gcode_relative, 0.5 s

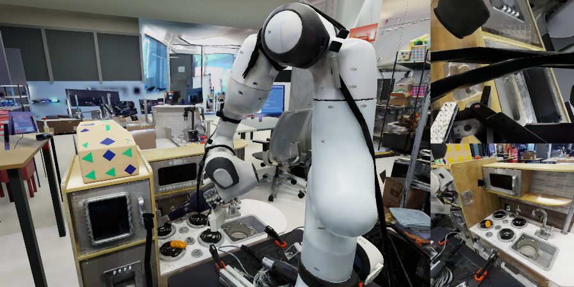R 406 283 310, 46 70 -54, -72 65 24, 84. Camera -315 433 769, 88 -40 -26, -41 -91 0

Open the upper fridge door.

G91 G1 X20.9 Y37.3 Z-4.9 A0.1 B0.1 C-0.1 S84.0
